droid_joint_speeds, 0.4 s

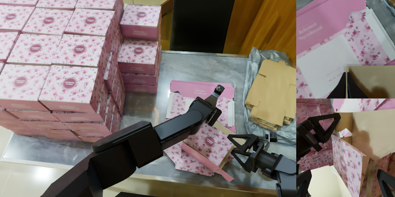R joints 7 25 -1 -91 -94 -8 58, 359 -223 107, 49 77 -41, -23 -35 -91, 99. L joints 40 10 -64 52 35 22 -52, 496 -141 68, 41 -25 -88, -53 -85 0, 2. Camera 132 -3 834, 46 12 -88, 14 -99 -6

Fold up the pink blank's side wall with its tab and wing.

[0.00, 0.00, 0.00, 0.00, 0.00, 0.00, 0.00, 0.00, 0.00, 0.00, 0.00, 0.00, 0.00, 0.00, 0.00, 1.00]
